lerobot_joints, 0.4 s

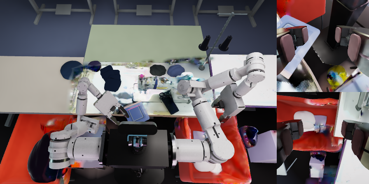R joints -3 106 -61 107 -116 -147 -17, 258 -518 331, -3 -1 -100, 100 2 -3, 101. L joints -114 -93 104 -114 -71 131 58, 280 128 80, -42 -60 -69, -81 59 -2, 77. Camera -129 -10 1393, 46 2 -89, 2 -100 -1
{"right_j1.pos": -3.0, "right_j2.pos": 106.3, "right_j3.pos": -61.4, "right_j4.pos": 106.6, "right_j5.pos": -115.6, "right_j6.pos": -146.8, "right_j7.pos": -17.3, "right_grip.pos": 100, "left_j1.pos": -113.7, "left_j2.pos": -92.8, "left_j3.pos": 104.2, "left_j4.pos": -113.8, "left_j5.pos": -71.2, "left_j6.pos": 131.1, "left_j7.pos": 57.8, "left_grip.pos": 76}

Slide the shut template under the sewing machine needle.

{"right_j1.pos": -3.0, "right_j2.pos": 106.3, "right_j3.pos": -61.4, "right_j4.pos": 106.6, "right_j5.pos": -115.6, "right_j6.pos": -146.8, "right_j7.pos": -17.3, "right_grip.pos": 100, "left_j1.pos": -118.4, "left_j2.pos": -97.3, "left_j3.pos": 116.2, "left_j4.pos": -113.1, "left_j5.pos": -65.7, "left_j6.pos": 133.0, "left_j7.pos": 51.6, "left_grip.pos": 78}
